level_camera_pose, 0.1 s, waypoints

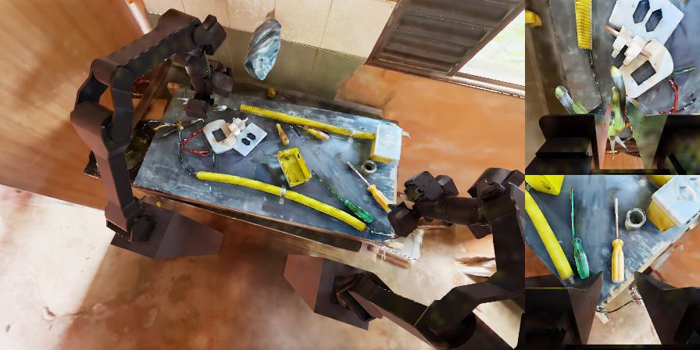R 369 572 126, -22 92 33, 83 0 55, 46. L -164 556 434, 0 100 0, -19 0 -98, 17. Camera 645, 0 94 34, 100 0 0
R592643282478592533583500555046 L459639358500600500481500402017

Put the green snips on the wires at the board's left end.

R592643282478592533584500555046 L448640365499600501454500411000
